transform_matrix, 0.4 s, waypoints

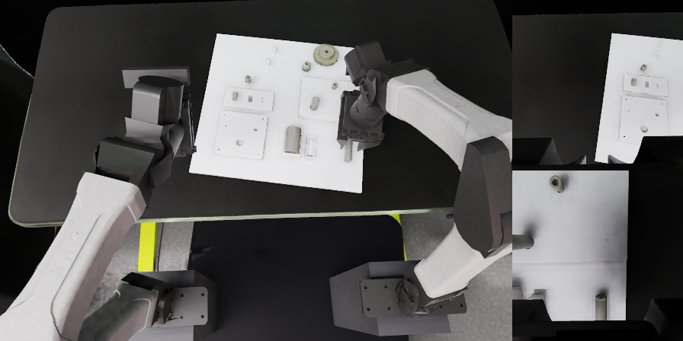R 312 -162 46, 19 -1 -98, -17 -98 -2, 34. L 295 188 160, 70 1 -71, -1 -100 -2, 25. Camera -8 54 786, 35 -1 -94, -4 -100 0
right matrix: 0.966 -0.173 0.192 0.312 -0.174 -0.985 -0.012 -0.162 0.191 -0.021 -0.981 0.046; gripper: 0.034
left matrix: 0.712 -0.008 0.702 0.295 -0.017 -1.000 0.006 0.188 0.702 -0.016 -0.712 0.160; gripper: 0.025

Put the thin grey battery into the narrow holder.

right matrix: 0.974 -0.166 0.155 0.313 -0.165 -0.986 -0.023 -0.163 0.157 -0.003 -0.988 0.023; gripper: 0.033
left matrix: 0.712 -0.007 0.703 0.295 -0.018 -1.000 0.009 0.188 0.702 -0.019 -0.712 0.161
